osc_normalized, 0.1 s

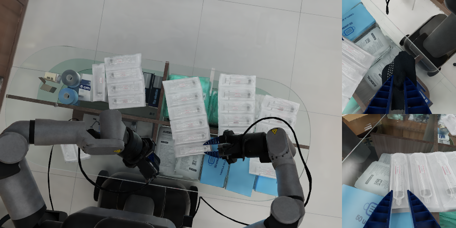R 299 -247 20, -22 79 -58, 96 27 1, 26. L 226 -34 100, -34 -40 -85, -76 65 0, 17. Camera 362 -84 1259, 4 0 -100, 15 -99 1

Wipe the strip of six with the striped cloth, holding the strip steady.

[0.000, 0.000, 0.000, 0.000, 0.000, 0.000, 1.00, 0.008, -0.038, -0.006, -0.015, 0.006, 0.109, 0.80]
